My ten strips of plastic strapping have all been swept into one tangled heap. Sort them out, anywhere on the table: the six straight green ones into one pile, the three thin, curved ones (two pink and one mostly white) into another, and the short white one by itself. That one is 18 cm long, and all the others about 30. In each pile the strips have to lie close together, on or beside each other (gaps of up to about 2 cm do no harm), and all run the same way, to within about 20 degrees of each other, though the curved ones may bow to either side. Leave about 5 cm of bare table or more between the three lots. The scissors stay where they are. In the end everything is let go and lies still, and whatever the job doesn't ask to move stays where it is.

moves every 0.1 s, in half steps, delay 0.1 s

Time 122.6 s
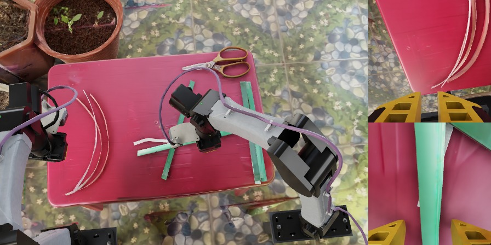C573 R518753314501600498477502597038 L424723298501600500599499489011

R500504502
hold
hold
hold
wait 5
R500504502502500500462
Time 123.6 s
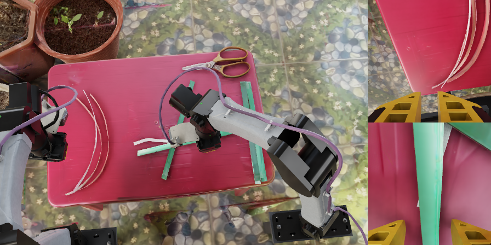C573 R518753314501600498478502597038 L424723298501600500599499489011

R500504502502500500462
R503504496498500500485
R505502495498500498486
R507504493496500497486
R506504493
R507478493
R507454493
R505430495
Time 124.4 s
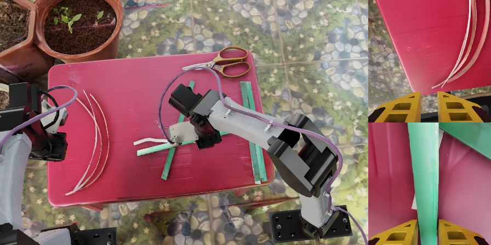C573 R517753315500600500478500597015 L424723298501600500599499489011

R505406495
R502412498
R503426496
R507440493
R506444493
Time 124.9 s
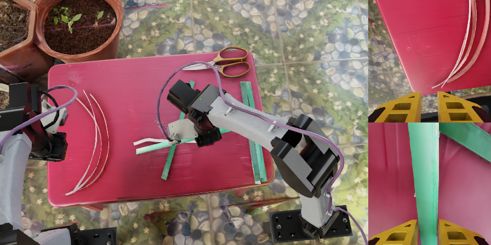C573 R517748315502600498478502597015 L424723298501600500599499489011

R503444496
R500444498
R500452500
R503468496
R506490493
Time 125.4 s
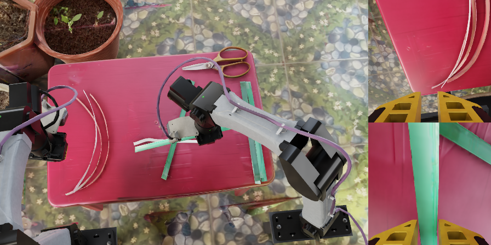C573 R517742316500600500478500597015 L424723298501600500599499489011

R506504493
R503506496
R498506500
R498506500
R498506502
